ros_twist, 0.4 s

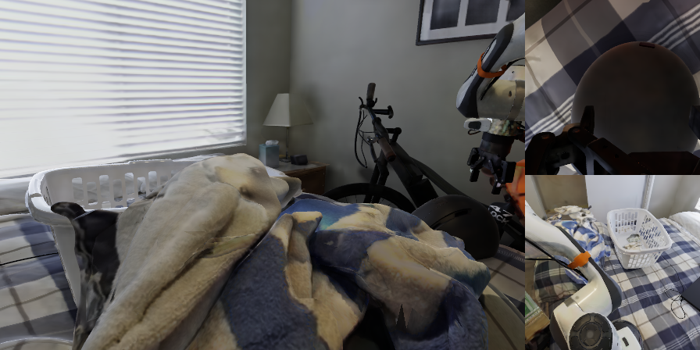R 128 -688 194, 6 -11 -99, -41 90 -12, 89. Camera 454 444 484, 30 -92 -25, -95 -31 1

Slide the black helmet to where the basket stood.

twist: {linear: {x: -0.090, y: -0.040, z: -0.070}, angular: {x: 0.00, y: 0.00, z: 0.00}}
gripper: {position: 0.089}
